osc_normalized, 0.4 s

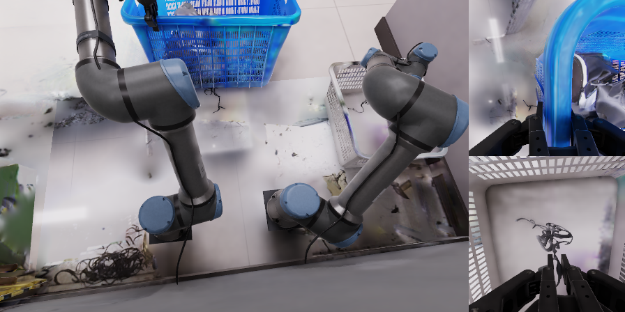R 478 -777 184, 0 0 -100, -7 -100 0, 13. L 714 215 454, 0 -1 -100, 100 -7 0, 29. Camera -110 26 1204, 33 -7 -94, -11 -99 4

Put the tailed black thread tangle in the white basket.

[-0.323, -0.011, -0.242, 0.000, 0.000, 0.000, 0.99, 0.000, 0.000, 0.000, 0.000, 0.000, 0.000, 1.00]
